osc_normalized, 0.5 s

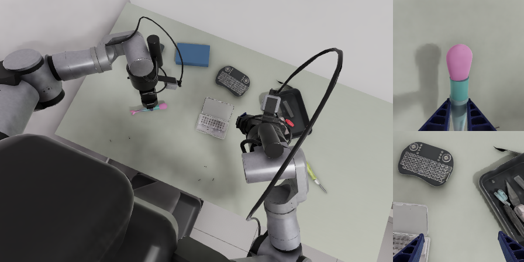R 411 -257 187, 61 13 -78, 20 -98 0, 75. L 328 116 46, -27 -13 -95, -76 -58 30, 18. Camera 185 -142 885, 15 7 -99, 39 -92 0

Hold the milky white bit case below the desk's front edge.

[-0.137, 0.345, -0.169, -0.051, 0.343, -0.063, 0.03, -0.054, -0.004, 0.025, 0.074, -0.064, 0.362, 1.00]
